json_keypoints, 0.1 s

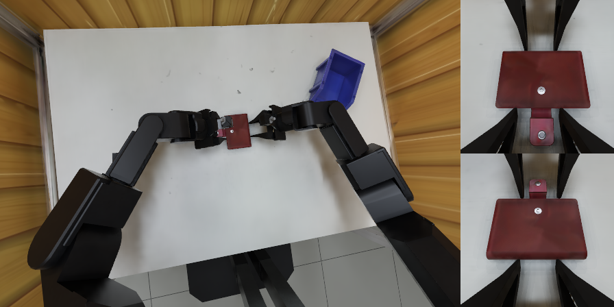R 416 -25 16, 0 71 -71, 100 1 0, 40. L 419 78 21, 1 -71 -70, -100 0 -1, 47. Camera 320 148 612, 4 -15 -99, -12 -98 14
{"right": {"points": [416.3, -109.8, 101.0, 386.1, -25.3, 15.9, 445.8, -24.9, 16.0]}, "left": {"points": [418.6, 163.1, 105.7, 385.6, 77.9, 21.0, 452.8, 78.0, 21.4]}}

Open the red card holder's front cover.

{"right": {"points": [416.7, -110.0, 101.2, 385.6, -24.9, 17.0, 445.7, -24.4, 16.8]}, "left": {"points": [417.5, 164.1, 102.5, 383.4, 79.8, 17.2, 450.8, 80.0, 16.7]}}
